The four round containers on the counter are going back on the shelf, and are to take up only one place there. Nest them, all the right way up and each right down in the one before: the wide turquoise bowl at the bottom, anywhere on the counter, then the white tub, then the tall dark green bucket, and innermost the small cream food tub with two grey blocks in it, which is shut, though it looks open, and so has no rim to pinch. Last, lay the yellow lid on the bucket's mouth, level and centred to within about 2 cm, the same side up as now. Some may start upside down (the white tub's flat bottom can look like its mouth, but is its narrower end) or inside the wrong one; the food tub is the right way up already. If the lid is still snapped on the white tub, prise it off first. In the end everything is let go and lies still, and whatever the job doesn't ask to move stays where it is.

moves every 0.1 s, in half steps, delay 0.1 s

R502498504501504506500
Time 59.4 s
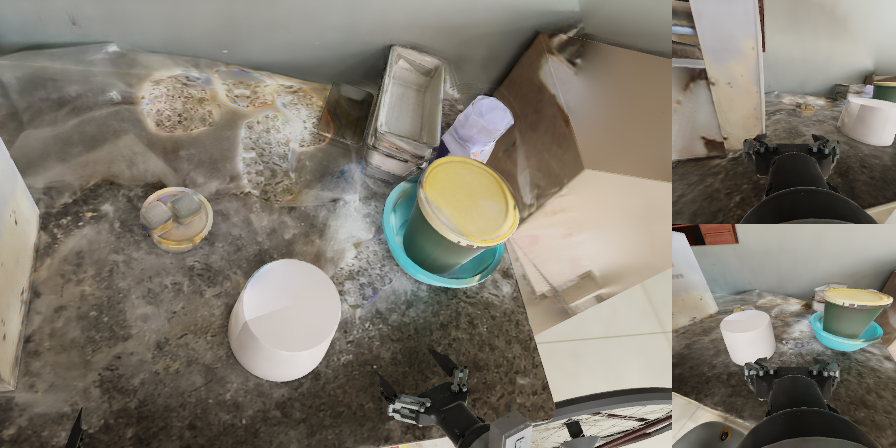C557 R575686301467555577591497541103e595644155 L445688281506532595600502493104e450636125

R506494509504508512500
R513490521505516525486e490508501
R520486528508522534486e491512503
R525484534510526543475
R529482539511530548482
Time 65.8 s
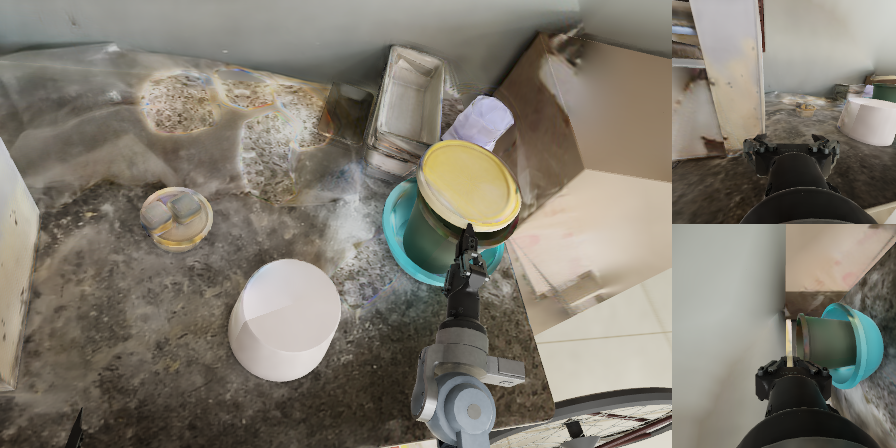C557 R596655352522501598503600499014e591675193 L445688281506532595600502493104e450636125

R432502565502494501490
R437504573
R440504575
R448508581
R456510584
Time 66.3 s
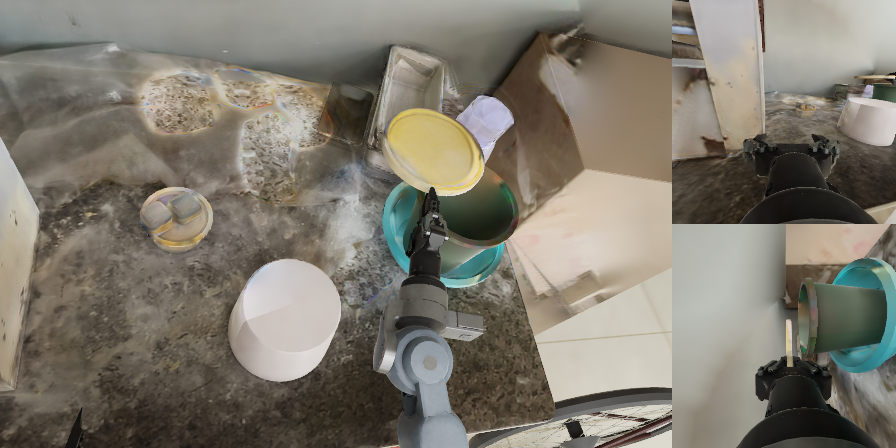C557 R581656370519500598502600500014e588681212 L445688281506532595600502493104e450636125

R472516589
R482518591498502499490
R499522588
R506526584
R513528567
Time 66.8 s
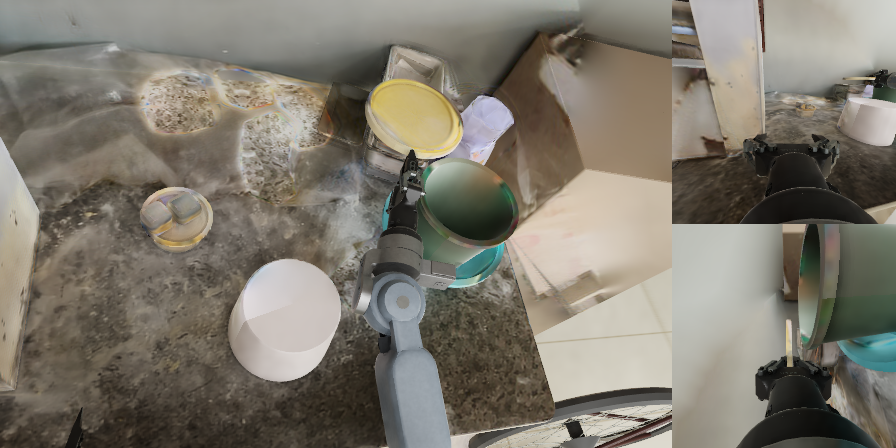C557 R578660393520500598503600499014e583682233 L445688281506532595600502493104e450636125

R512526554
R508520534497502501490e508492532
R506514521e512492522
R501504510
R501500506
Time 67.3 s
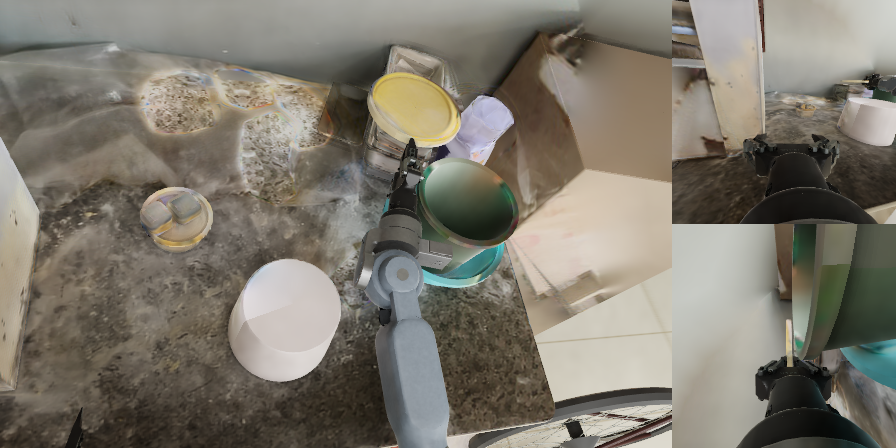C557 R580664399521501598503600498014e583681240 L445688281506532595600502493104e450636125

R499498502
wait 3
R497504501
R500510500
R500518500
R500524500
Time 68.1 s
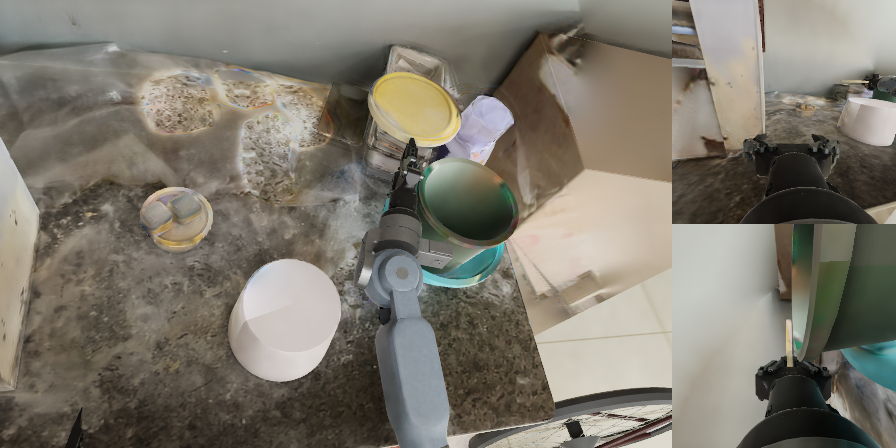C557 R581664399521501598503600499014e583681240 L445688281506532595600502493104e450636125

R497524501
R496520499
R497514498
R497512498e511496498
R498508499e513496499
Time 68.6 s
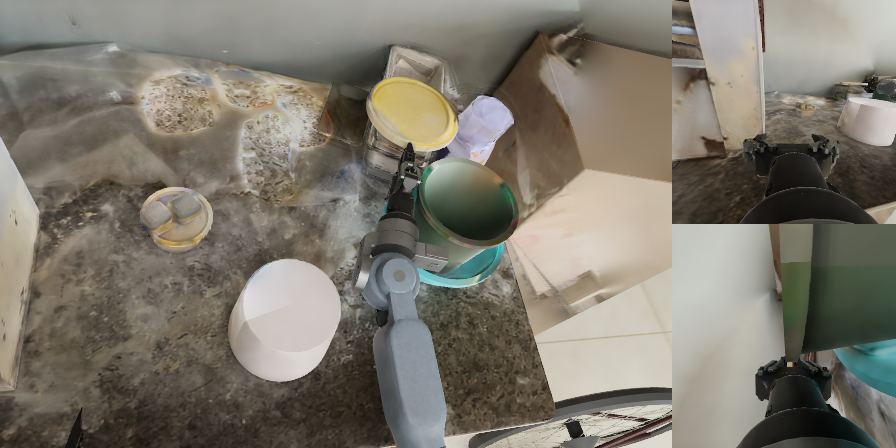C557 R580668399521501598502600499014e583681239 L445688281506532595600502493104e450636125

R498506499
R498506499
R498506499
R500506500
R500506500
R500506500
R498504499
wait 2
R498502499500500500518
R500502500500500500518
R499500502500500500516
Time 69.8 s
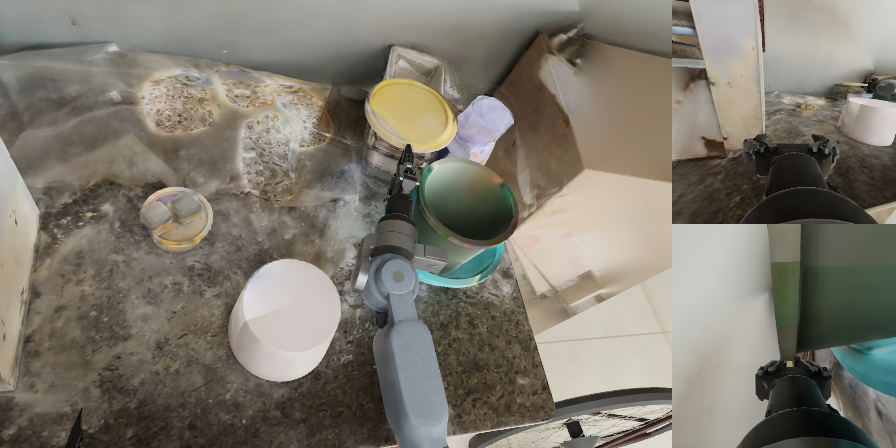C557 R580669399521502598503600498026e584681239 L445688281506532595600502493104e450636125

R499494502503500499505
R500494500
R502496501
hold
R499498494
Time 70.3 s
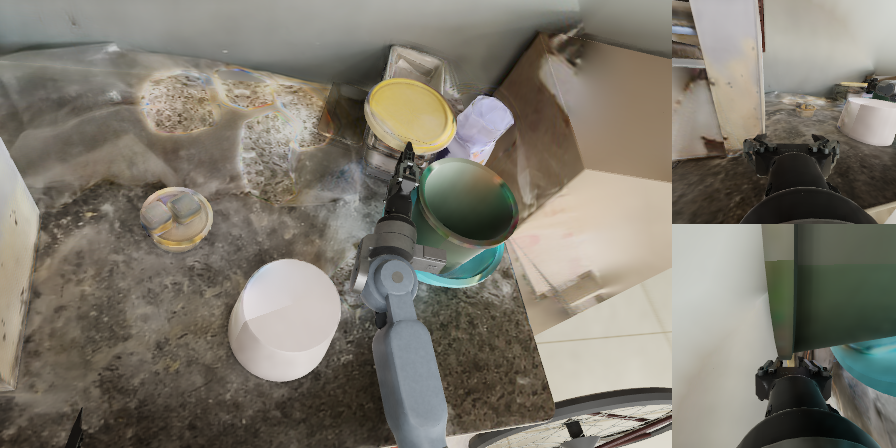C557 R580669399521501598503600499031e585681238 L445688281506532595600502493104e450636125

R494496487
R486494471497498498500
R479490459495498497500
R472468445491492489500
R465456433485488483500
R474434427479484474508
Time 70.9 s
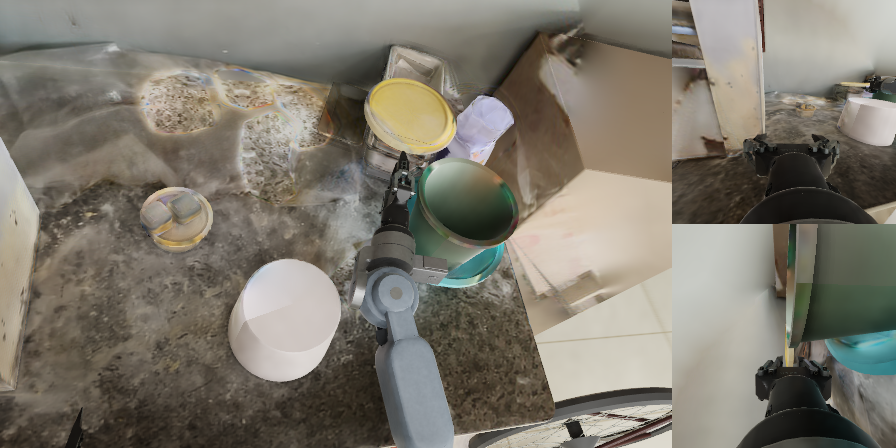C557 R574664387516511598512598487032e595677233 L445688281506532595600502493104e450636125

R478430425473480468508
R506426430472480462510
R525438435469482460505e595432501
R551458442466484458507e587426507
R566468448463486458505
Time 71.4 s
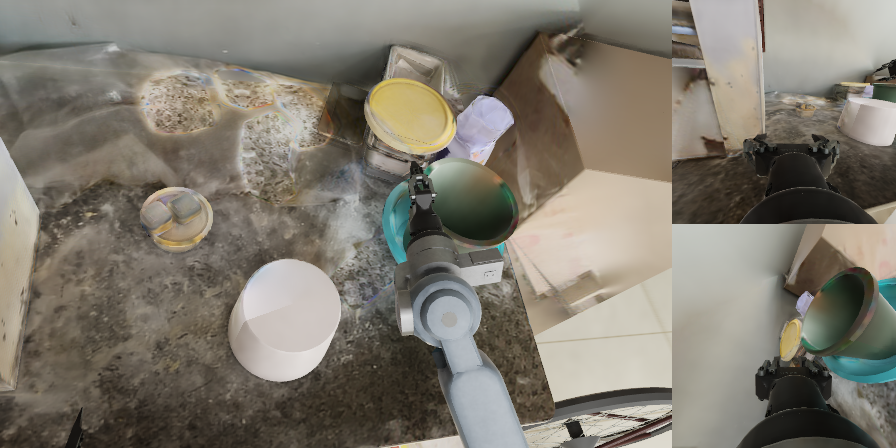C557 R578653372508535594544583466042e615663231 L445688281506532595600502493104e450636125

R584484453461492457506
R591488455460494456500
R596500454458494458500
R604502456458494458500
R602510455460494463500e558378496
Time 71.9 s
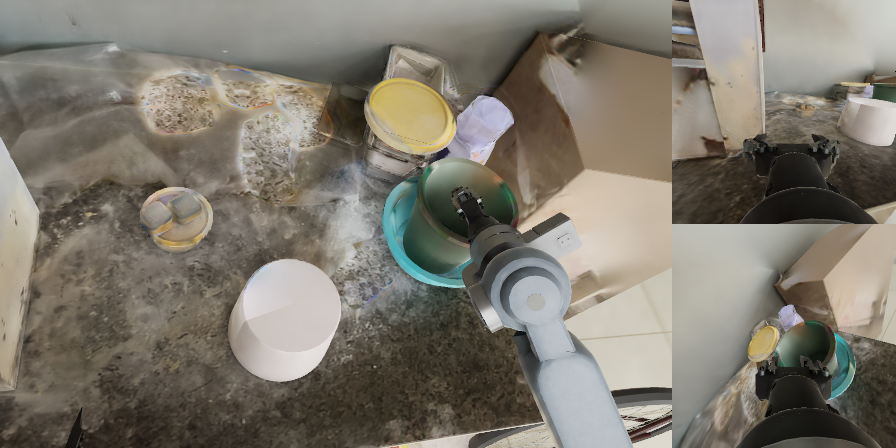C557 R603654358521565573574539444048e634638233 L445688281506532595600502493104e450636125

R601512457462494467500e554368491
R588514462467496471500
R570516467474496478500
R543514478483496486500e516430491
R528510487488500492500e514432493
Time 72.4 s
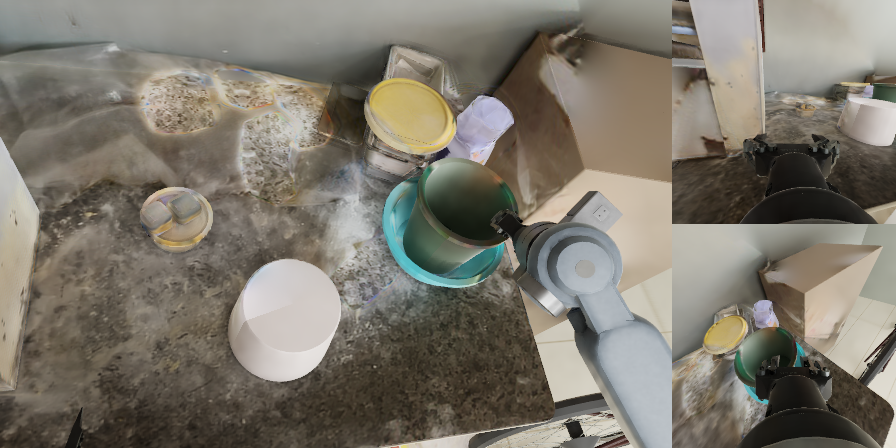C557 R618657351532575558581511442048e641619232 L445688281506532595600502493104e450636125

R516504494496500495500
R507504497
Re501488498
Re503478502
hold
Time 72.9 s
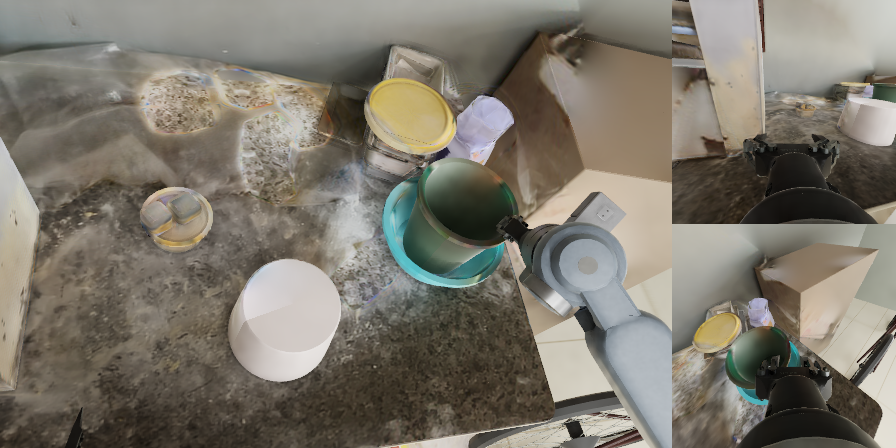C557 R621657350533575557581509442048e642613231 L445688281506532595600502493104e450636125

hold
hold
hold
hold
hold
hold
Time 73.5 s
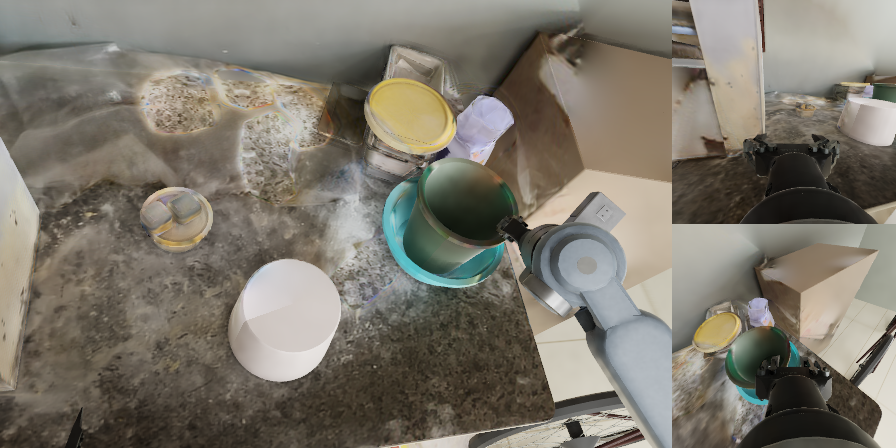C557 R621657350533575557581509442048e643610231 L445688281506532595600502493104e450636125

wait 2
R503508507e503468507
R507518514e505444511
R523538527497500498500
R532556536
R543552533496502495500e477378552
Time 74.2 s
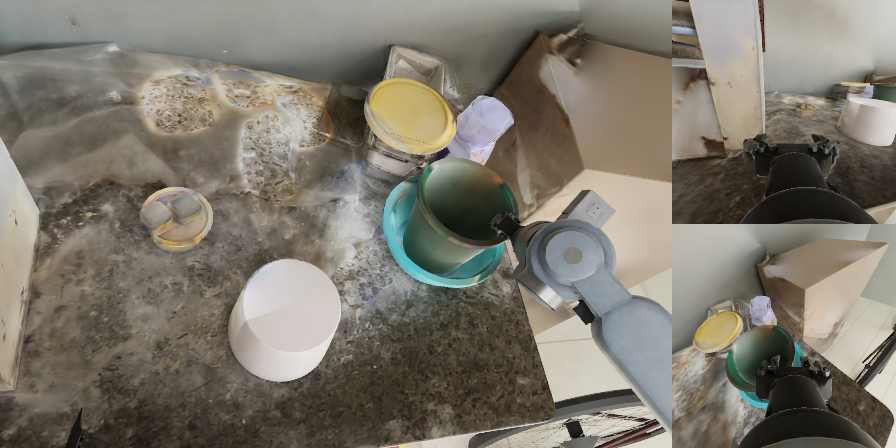C557 R622663356532575558582510443048e642595235 L445688281506532595600502493104e450636125

R534552525495502497500e478434550
R522532517
R515518510
R507508504500502500460
R505502503500502500460
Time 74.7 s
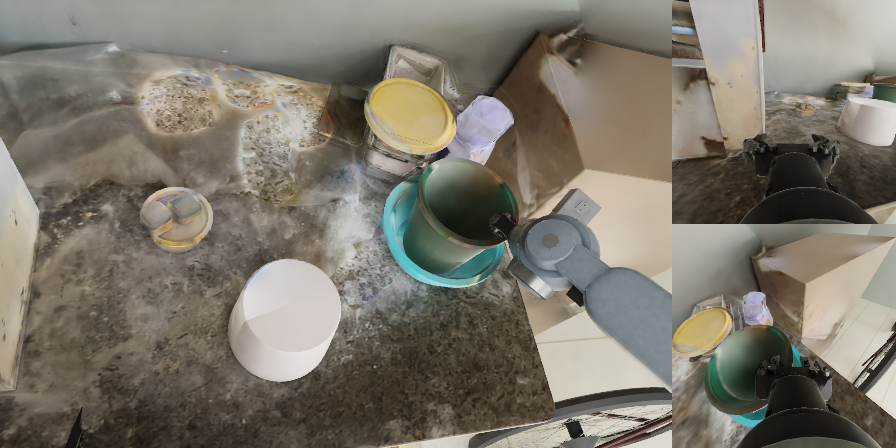C557 R626670360533576556581508442038e639581242 L445688281506532595600502493104e450636125

R503500502500500500462
R504500501500500500481
R503500499500500500494
R503500499500500500494
R503500499500500500494
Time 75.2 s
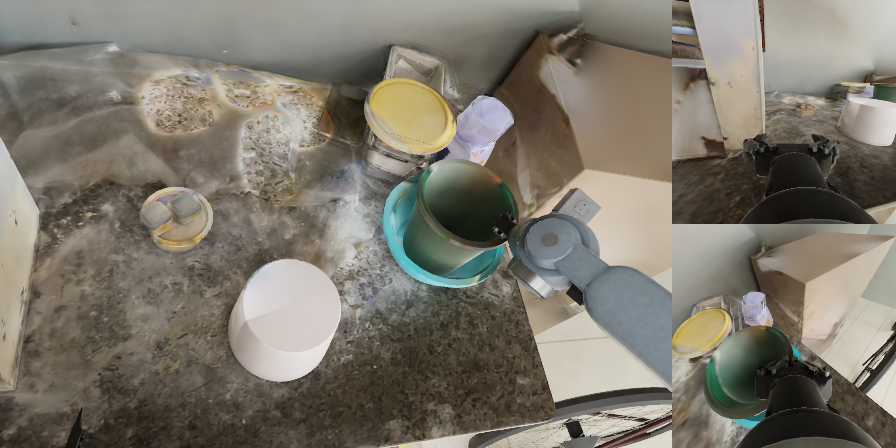C557 R626671360533576556581508442006e639581242 L445688281506532595600502493104e450636125

R503490499
R503480499
R499458502
R497442505
R494422508
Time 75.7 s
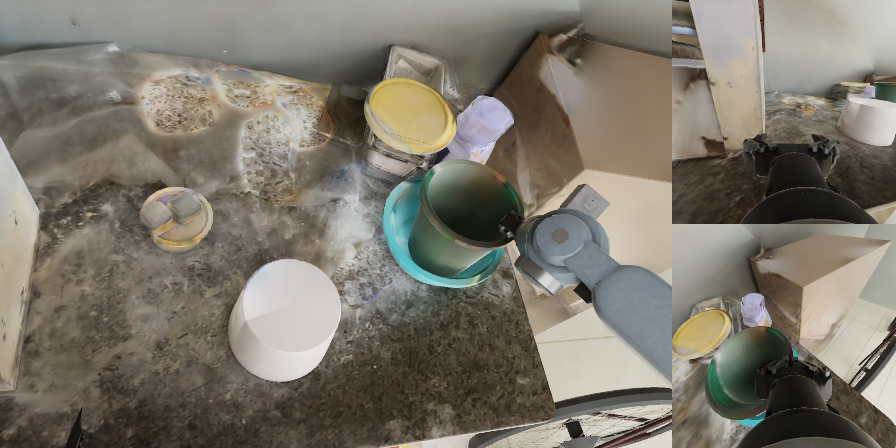C557 R627665359533576555581507442006e639581241 L445688281506532595600502493104e450636125

R494414508
R478416514
R466420518504496501494e494482506
R439434527504488498494e487470520
R413456529502484501494
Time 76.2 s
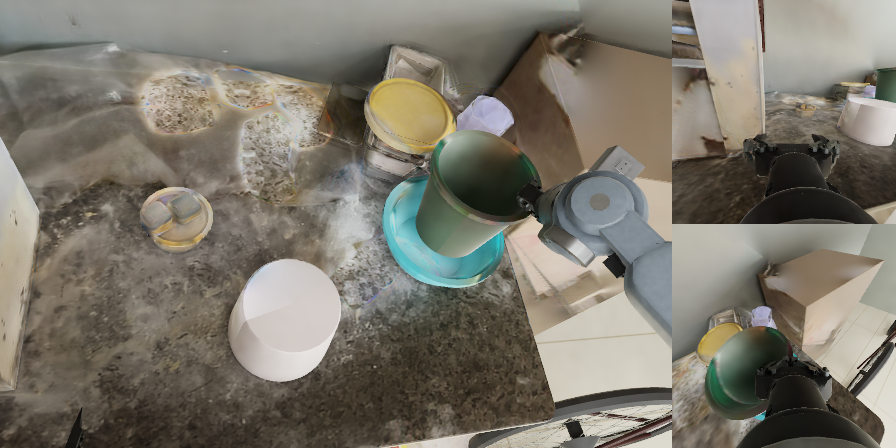C557 R621646362532576557582508444006e638576241 L445688281506532595600502493104e450636125

R388474534502480501494
R378482539503478502494
R371500539502478501494e462466564
R372508540502478501494e462480568
R377524543501480503494
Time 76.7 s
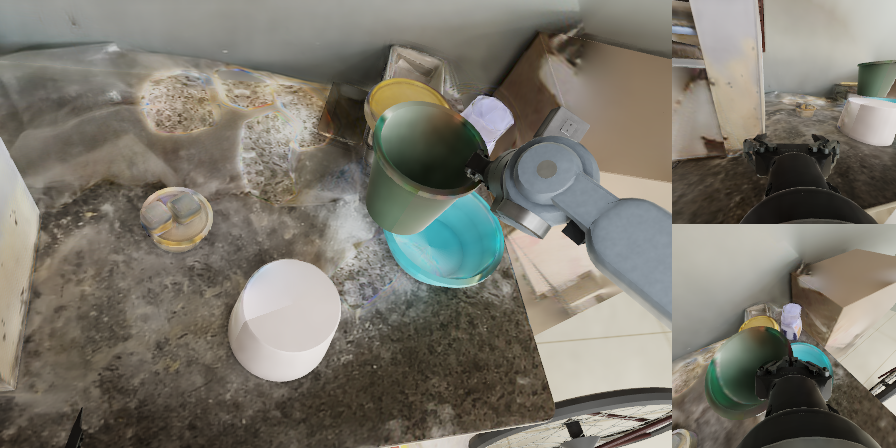C557 R591644371520576562591509460006e629566255 L445688281506532595600502493104e450636125

R384530547502484501494
R394544554502488501494
R397552556502488501494e448526588
R412560556500492500494e453546584
R420562555501494503494
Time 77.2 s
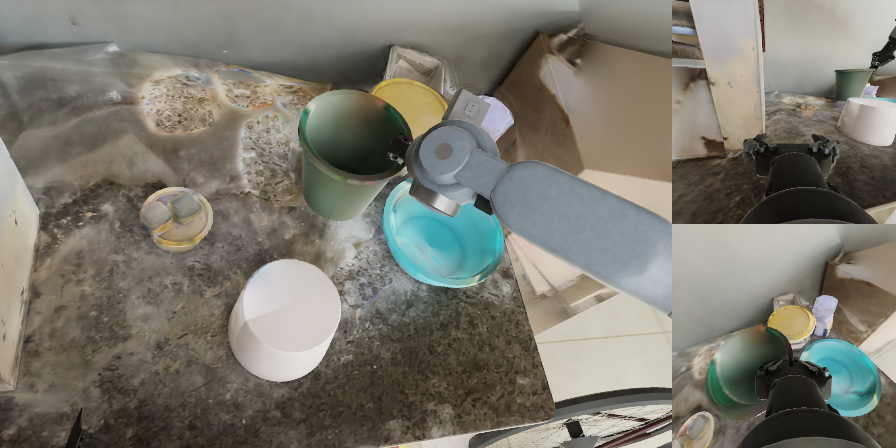C557 R565656383512576564595510470006e616566274 L445688281506532595600502493104e450636125

R434550548
R451538542
R466524530e486542532
R477512520502498501494e503546517
R492504509
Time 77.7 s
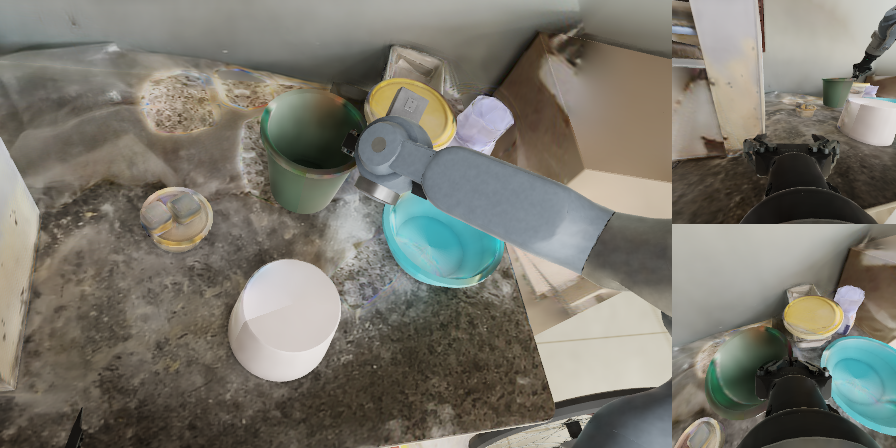C557 R554666391510575565596510473006e607573286 L445688281506532595600502493104e450636125

R497498505
R498494503
R498494503
R498496503
R498496503
R498496503
R499496502
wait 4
R501506498502500501495
R504512498502500504495
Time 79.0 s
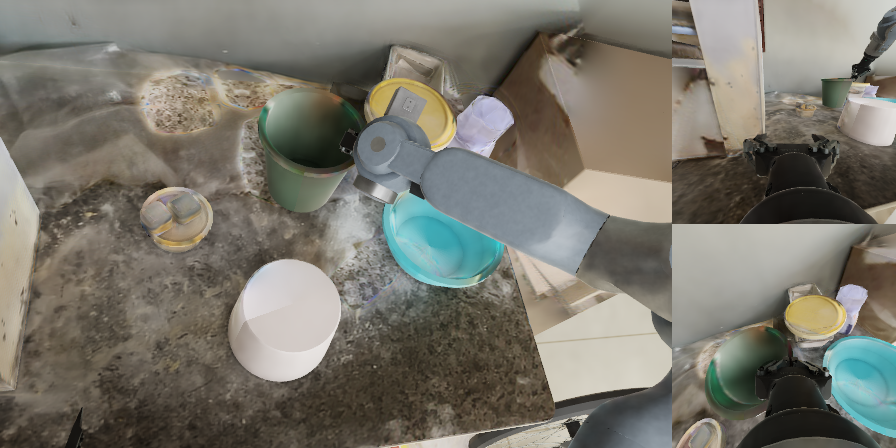C557 R553666392509574566596512473006e609577286 L445688281506532595600502493104e450636125

R508522496502500504495
R510528492502500504495e522534493
R504526493e519536496
R502524494
R498514496
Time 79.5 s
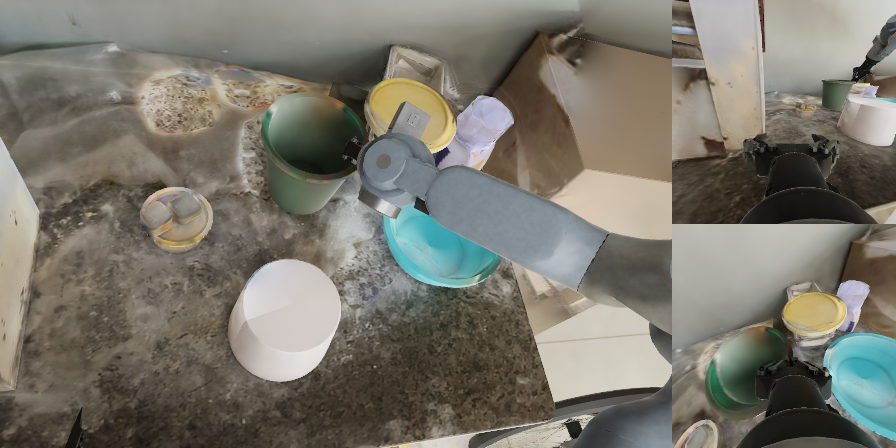C557 R555670391507574567595515473006e612581285 L445688281506532595600502493104e450636125

R500510500
R500506500
R501504498
hold
hold
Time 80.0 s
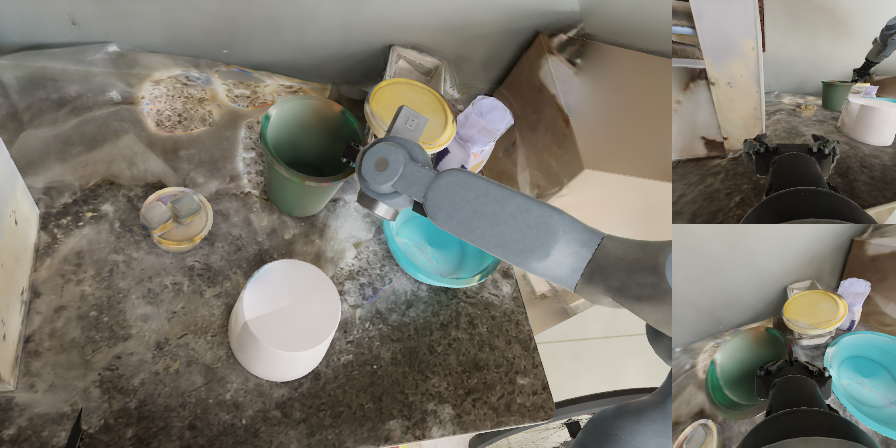C557 R555671391507574567595515473006e612582286 L445688281506532595600502493104e449636126

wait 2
R500502500500500500530 L512500503501504498491
R500502500500500500530 L525500509503508499491
R499496494498500499524 L550502522506518499471e426522518
R499488490498500499507 L571502531507526497476e409534528
R496466481e518502483 L591502540508534498460
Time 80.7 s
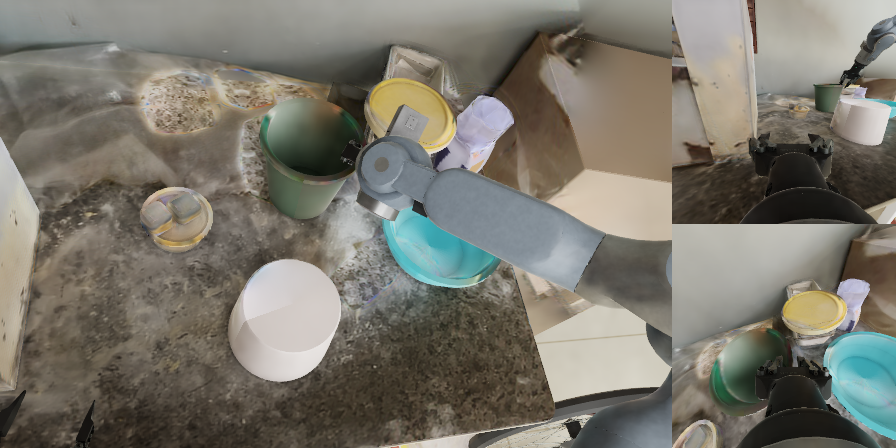C557 R555670391508574567595514473034e613581284 L454688285517528594598501482078e441641129

R498450474e526500476 L603502545509538497463
R495446468502494501500 L605500548509540497460
R494448462503488502500 L602500549508542498461
R499466458508478503511 L599498550510540499465
R498486456512470503511 L596496550510540499478
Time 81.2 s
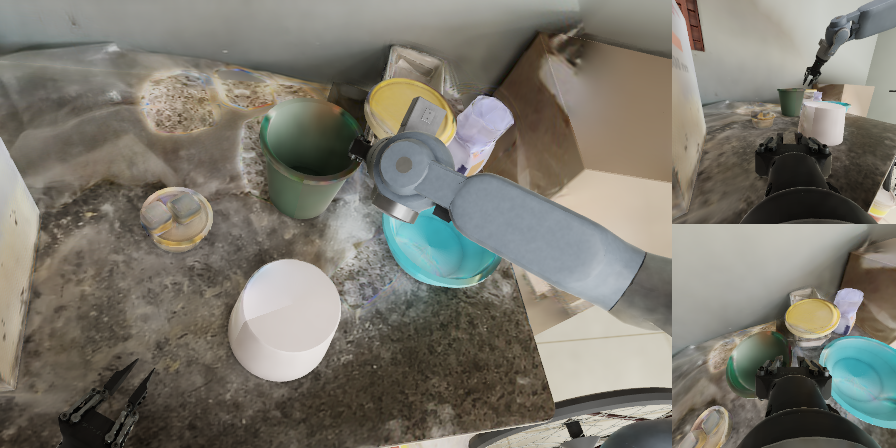C557 R554657384501571571597516482036e621582275 L480687297550520584586502448014e427658145

R502518443512460503518 L583500541507534500487
R499534437514454504512 L565498536507528500500
R507542432512454503518 L543502522503518499500
R505546431511452502513 L525502517502510501500
R509544429509452501520 L513504506
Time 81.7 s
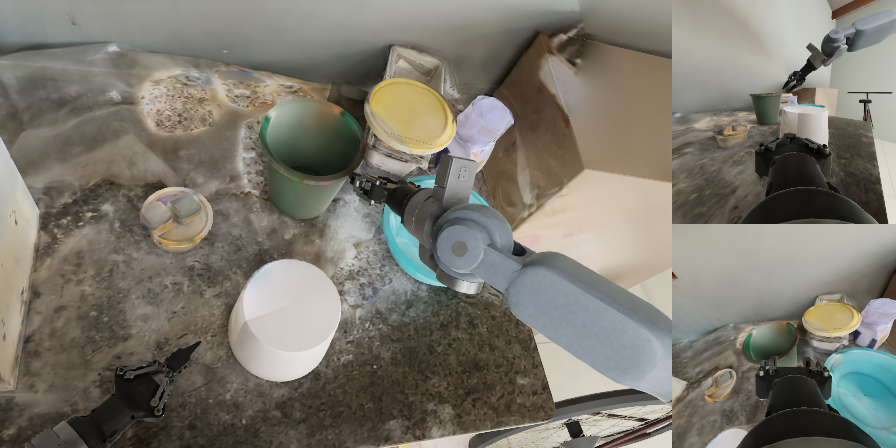C557 R554662370469560574595518525062e636590254 L495687304567516572573504431000e422670161

R515546428509452501514 L503502502
R517542425510448499520 L501504498
R523544422508448498514
R527542417508448496517
R527540412508446496511
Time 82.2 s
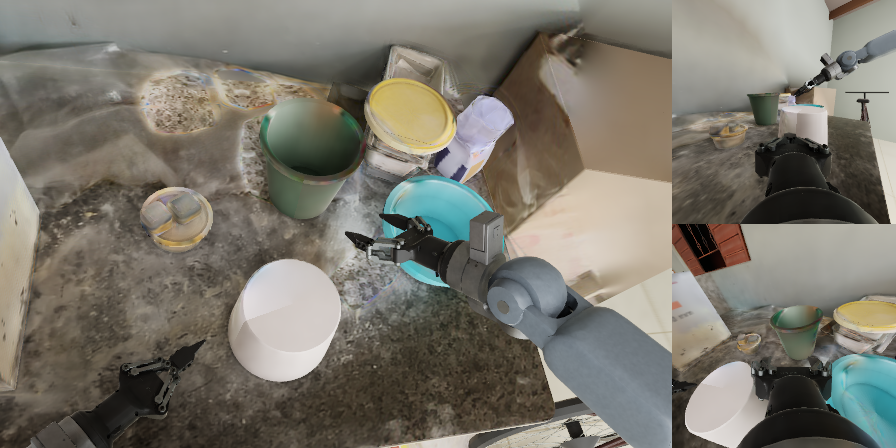C557 R557672347434554552567511574091e643598235 L496687305568516572572505431000e422671162

R522538406509446494510
R518540404509446494505
R507538403509448494500
R503538406507450493500
R496532420506460494500
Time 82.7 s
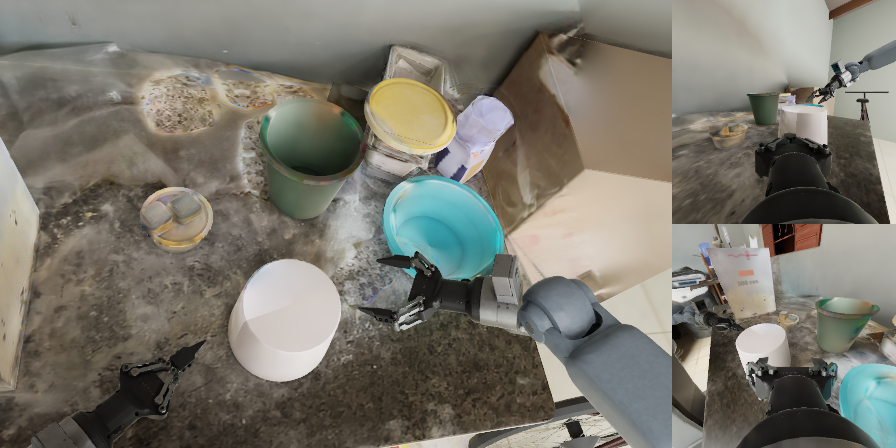C557 R558681323419554521525500597098e643600231 L496687305568516572572505431000e422671162

R493528435505468496500
R494518455502478497500
R497514472501488498500
R499506487
R500506493
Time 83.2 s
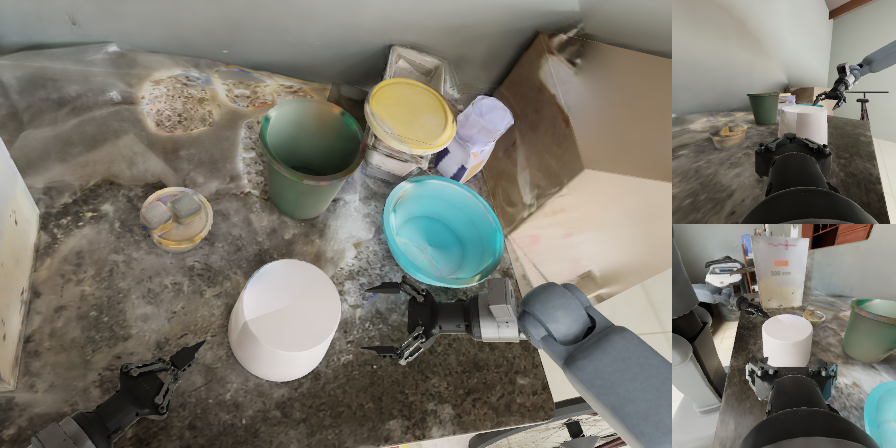C557 R557684315417555511511497599098e643600232 L496687305568516572572505431000e422671163

R499502497
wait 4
R496508499 L503502507
R490512501 L507502512
R479522503 L515502527
R472528505 L522504536
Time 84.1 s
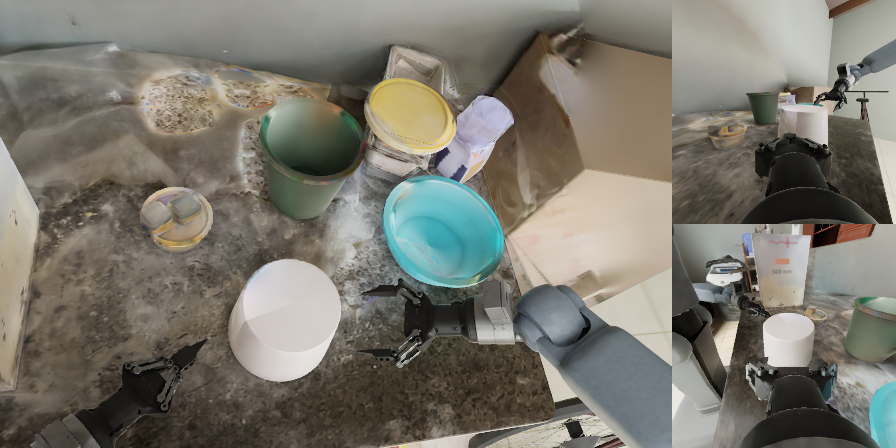C557 R555686315418555511512497599098e643599235 L498688307568517571572505431000e423672165

R467532502 L524504540
R468530505498498499500 L525504538
R470522502 L524502528
R473514501 L524500521
R481508499 L517500514
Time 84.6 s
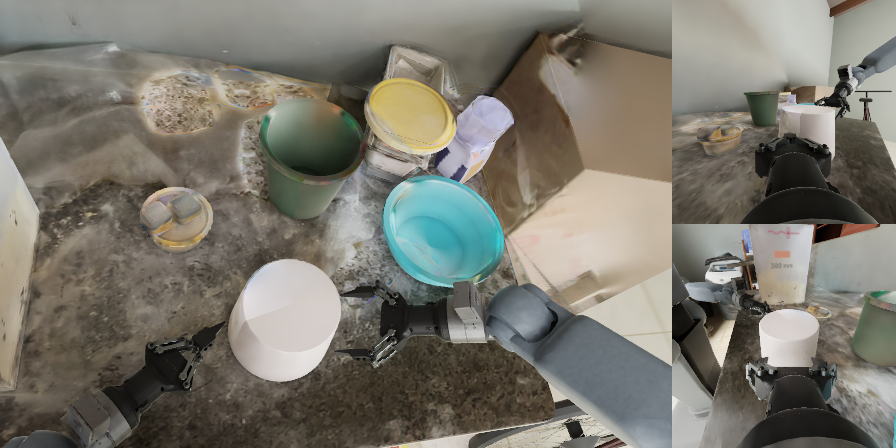C557 R548693316418556510511498599098e641597244 L504689314568517572572505431000e427677172

R484502499 L511496509
R493500500 L504498505
L502498504
L499498504
L499496504
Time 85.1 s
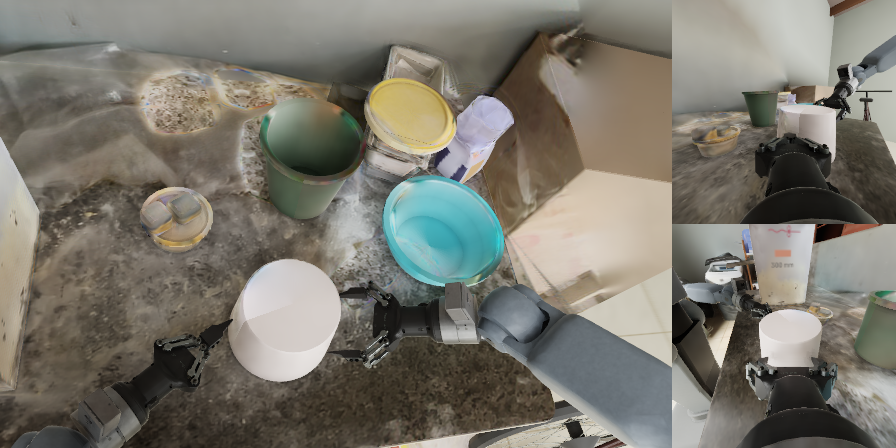C557 R546693316418556510510498599098e640596246 L505689315568516572572505431000e428678173

L501496503
L501496503
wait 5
R497500501 L502500501
hold
hold
hold
R487500498 L514500500
R484500499 L516500501
R485498497 L514500500
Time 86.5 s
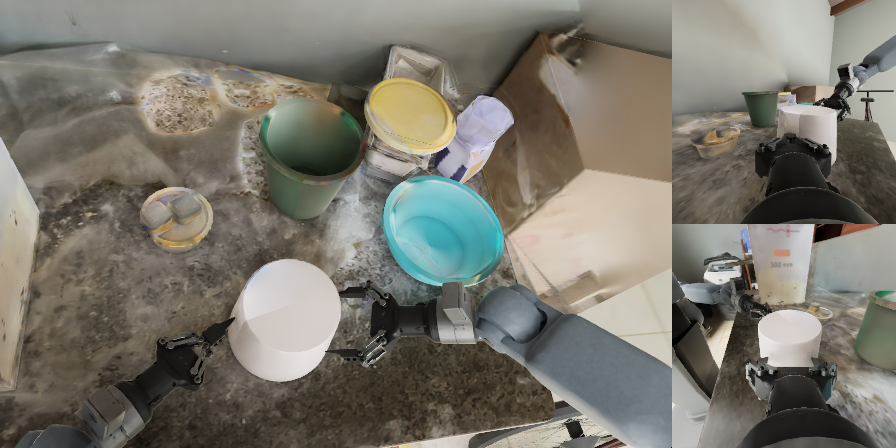C557 R545693316418556511511497599099e640596246 L507689316567516572572505431000e429679174

R487498494 L513500499
R486498493 L518500498
R482498491 L519500496
R482498488 L521500494
R481496485 L520500492
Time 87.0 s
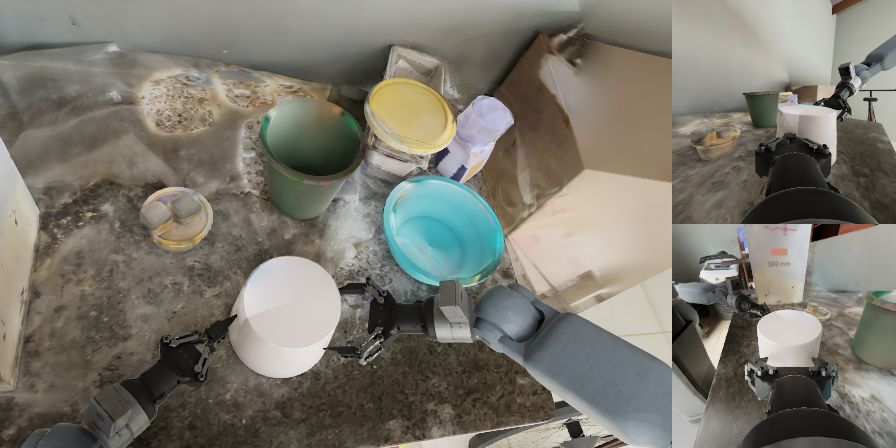C557 R544693318419557512513497599101e640596247 L507689317566516573573506432000e430680174

R482492483495496504500 L521496490
R481490482494496506500 L521494490
R478480486489494512500 L518486491498504496500
R476470486486494514500 L517476492499504494500
R472462488481496518500 L513466494501504496500e487500508
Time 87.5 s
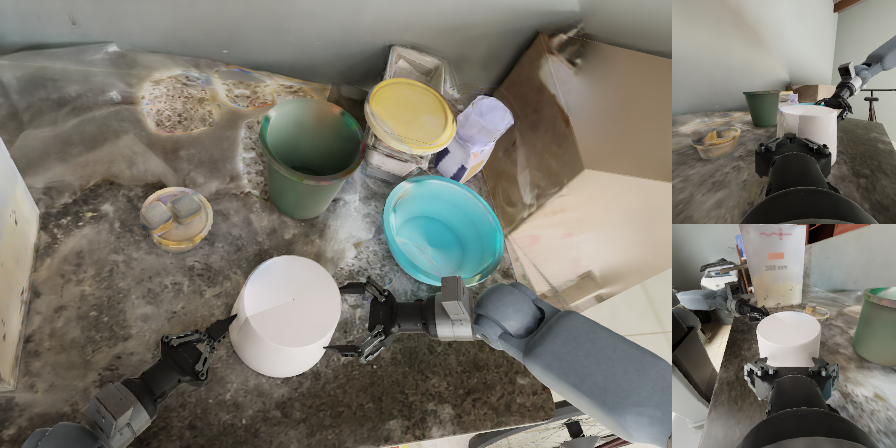C557 R544691318416553510514505599102e639596249 L507688317566517573574505433000e430680175

R471454490477496523500 L512458496502506497500e483500511
R472456491475498527508 L512456496502506497500
R472458491473500525500 L512456496502506497500
R471462490473500525500 L511462495502506497500
R471464493473502525500 L509466494502506497500
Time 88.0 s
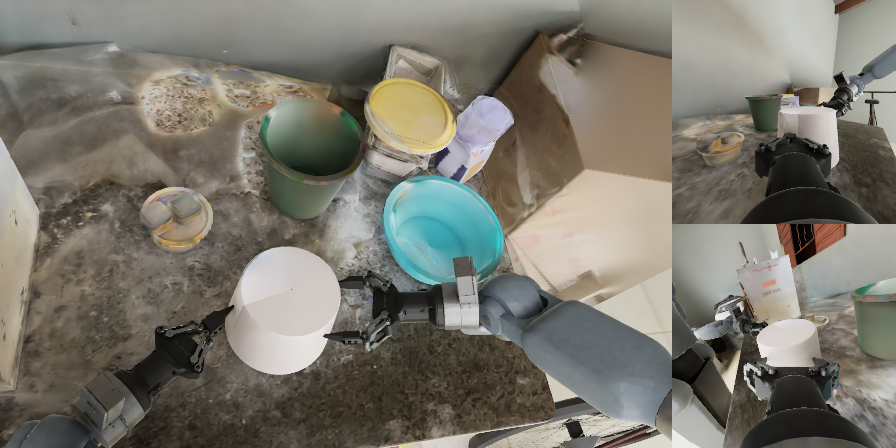C557 R541683319407537505516530594104e637596254 L505681319566517573574505433000e428680176

R471470493473504525500 L510474492
R472470496473506525500 L509478494
R472470496473508523500 L511480495
R472472496473508523500 L512482493
R471472497474510524500 L510484492
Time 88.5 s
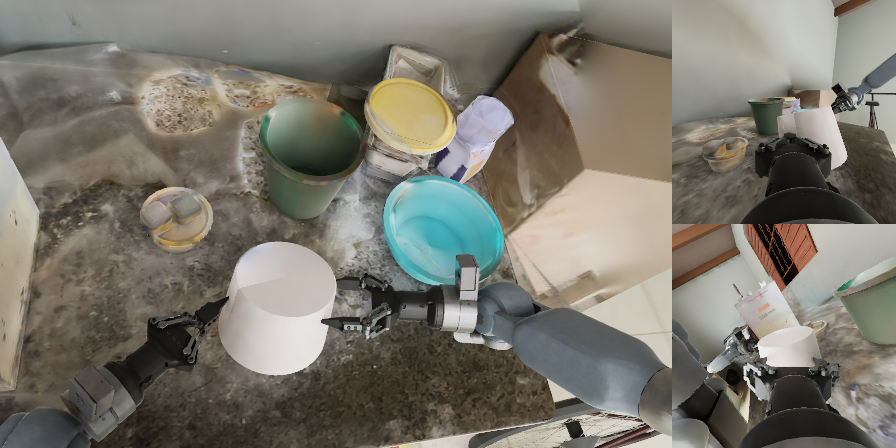C557 R539679321402520509519555581104e635598258 L502677320566517573574505433000e427680178

R471476497474512521500 L510486492
R471478497474514521500 L509488494
R472478496475514519500 L509488494
R473482494473516518500 L509494494
R473482497474518517500 L509496494
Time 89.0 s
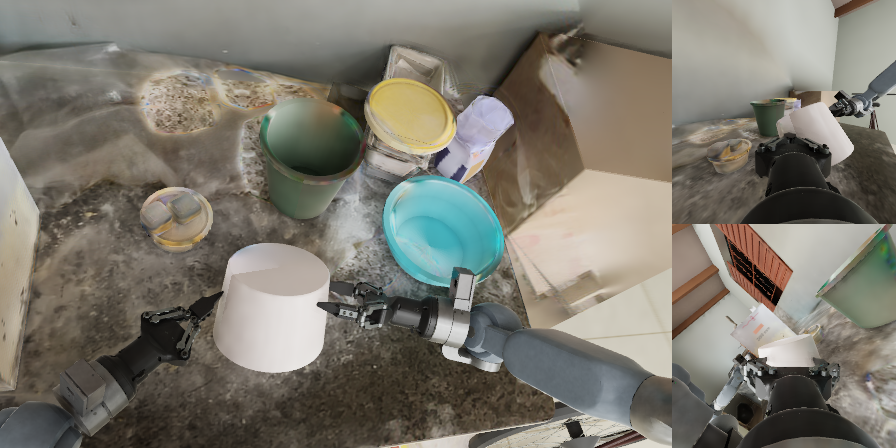C557 R536677324403509524522576562104e636600258 L500676321566516573574505432000e426680179

R472486496474518517500 L509500494
R472490496474518514500 L509506494
R471496493473520511500 L510512492
R471502493473520511500 L510516492
R471508490473520508500e500496500 L513522492497506498500
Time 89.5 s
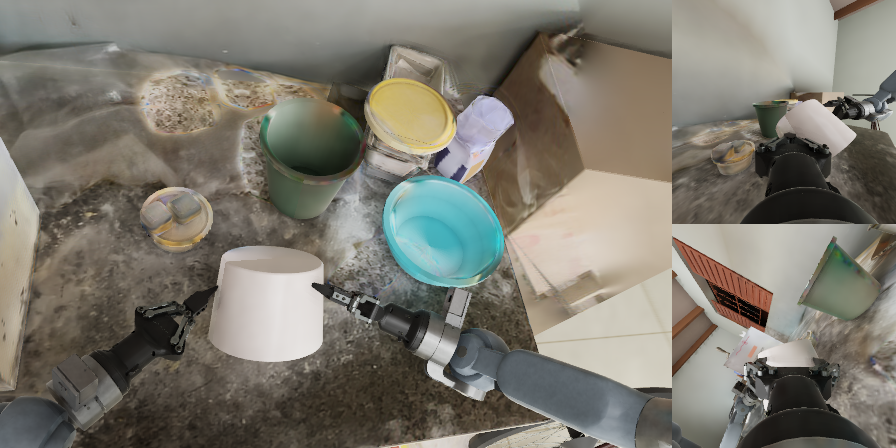C557 R534676328410506544525589538104e637601254 L498675323566515574574506433000e425680180

R472514488472520505500 L514528490496506499500
R472522484473518504500 L515534488496506499500
R475526481476514503500 L516536487496506499500
R475528476480508501500 L517536485494506498500
R476530474482504498500 L518536483494506498500
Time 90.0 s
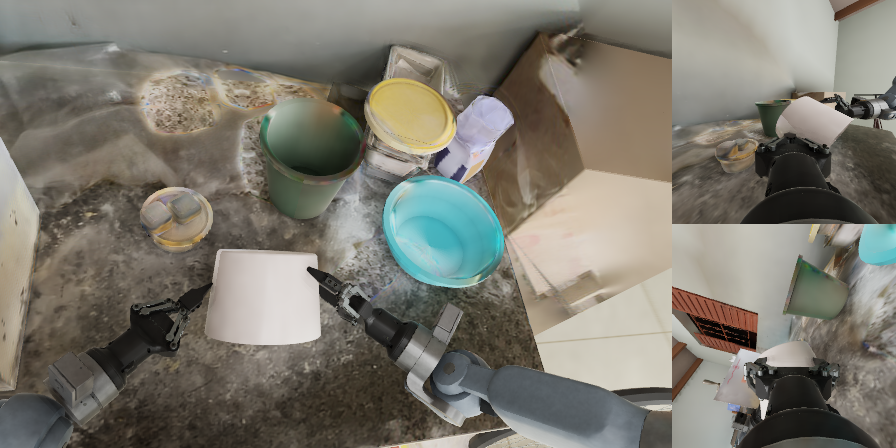C557 R533677332421511560526595518104e638601253 L496678325565514574574507434000e425680180

R477532473484502499500 L519534482494508498500
R481534471484502499500 L519534482493508500500
R481536471482502498500 L519534482493506500500
R481538471483500496500e494496516 L519532482494506498500
R484538470485500497500e494496516 L519532482494506498500
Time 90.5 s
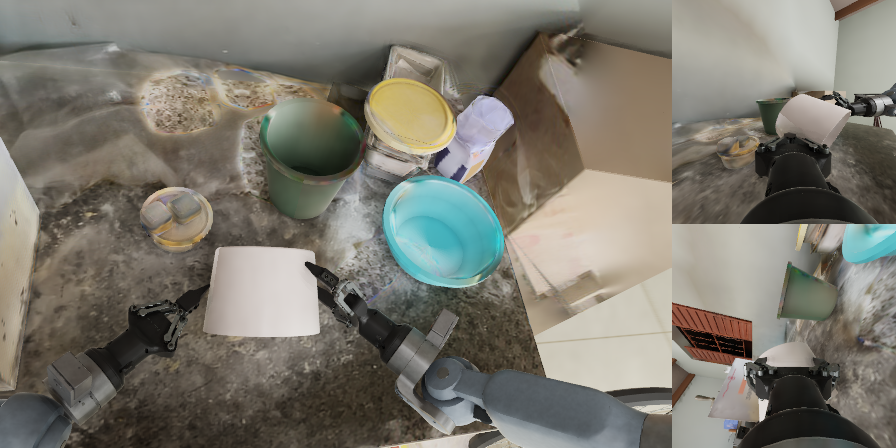C557 R533678333426514565526596509104e638601253 L495681325565514574574506433000e424680180

R484536470488496497500 L519528482493506500500
R485534468489494495500 L522524481493506500500
R486532467491494496500 L524522482496506499500
R488532468491494496500 L524520482496508499500
R488532468491494496500 L525518481494508498500
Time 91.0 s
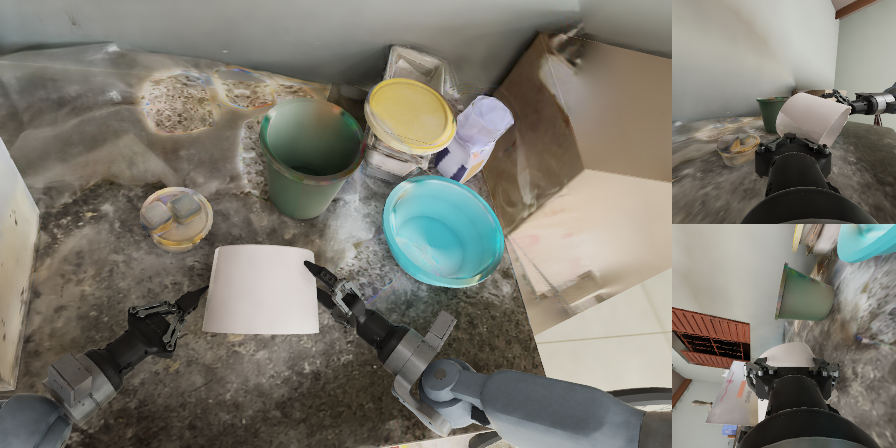C557 R533679334427515566527596508104e637600254 L494682325565514574574506433000e425680180

R488532468491492496500 L525518481494506498500
R488532468491492496500 L523518480496506499500
R488532468491494496500 L523518480496506499500
R488532468491494496500 L525518481494506498500
R488532468491494496500 L524518482494506498500
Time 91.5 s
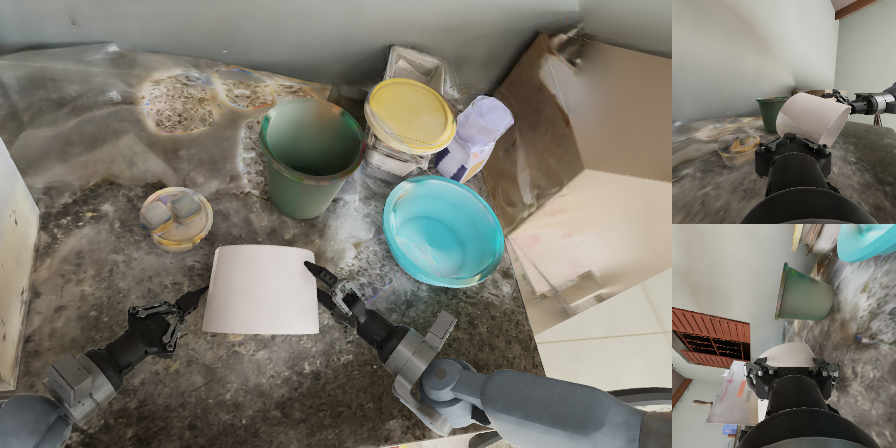C557 R533679333426515566527596508104e638600253 L494683325565514574574506433000e424679180

R487532469491494496500 L524518482494506498500
R487532469491494496500 L525516481496506499500
R492532468491494496500 L518516481496506499500
R498532470491494496500 L512518479494506498500
R512530472491494496500 L497516476494506498500
R524530475491494496500 L482518476494506501500
R546518485 L461508476
R556492499 L443498477
R563490485502504501505 L435496464500492500500
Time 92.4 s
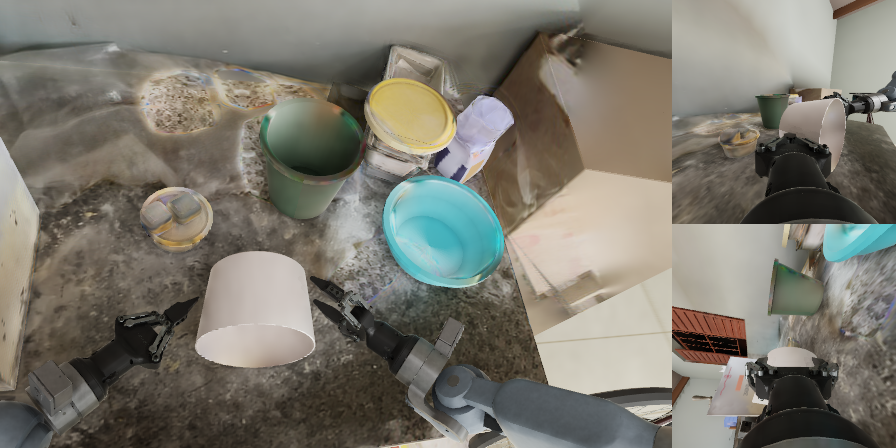C557 R539683328424520562528596503101e640600244 L488685320568516572572504431000e421675173

R559486472 L431494456503484499500
R547478447495508504490 L426492441503472499500
R536470432492510509486 L419492434503462499500
R510456417488510514472 L417488423501454498500
R491452412487510516477 L410486418501448498500
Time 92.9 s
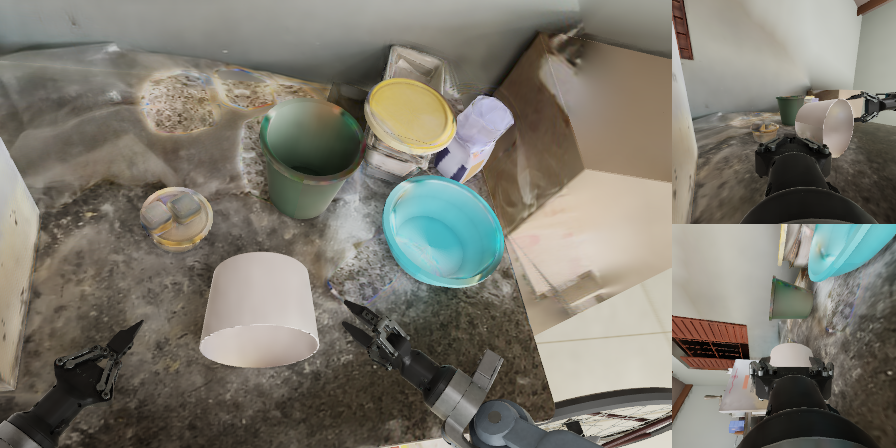C557 R550677312428520566522597494075e643599217 L465683304541514590591505458000e430661149

R460444423487508520476 L421486421501446498500
R439442437487506520486 L432488428501446498500
R430446460489502517490 L456488444502454497500
R435454475492500516500e497508486 L474492456501464496500e532452466
R455468489495500511500e499510497 L489494473499476497500e483472486
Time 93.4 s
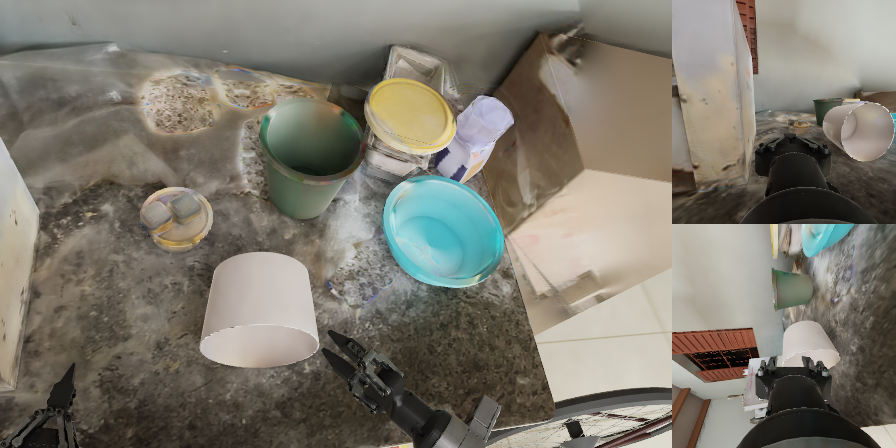C557 R538667300427517566508598484055e642598202 L451681289502512599600505497000e447646131

R473478497498500506500 L503496485498488499500
R488490499 L503496495
R494496501 Le487500501
Le482500502
hold
